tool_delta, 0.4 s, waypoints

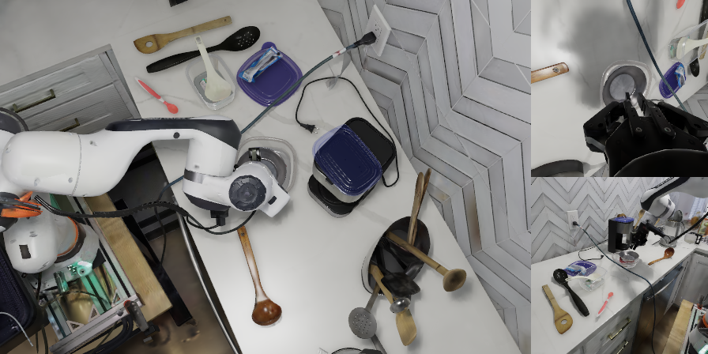R -20 1241 407, 4 90 43, -5 -43 90, 21. Camera 1366, 0 95 30, 100 0 0

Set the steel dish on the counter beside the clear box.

R502431488493499515499
